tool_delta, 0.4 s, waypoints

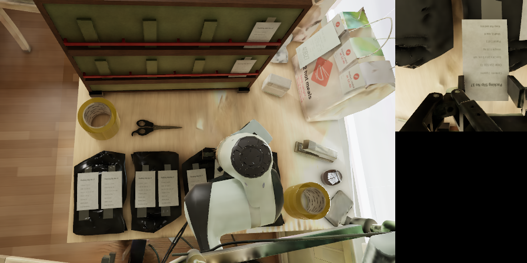R 184 780 149, 10 97 20, -100 10 1, 56. Camera 899, 13 96 26, 99 -13 0

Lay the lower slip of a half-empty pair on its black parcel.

R556510519486519487488
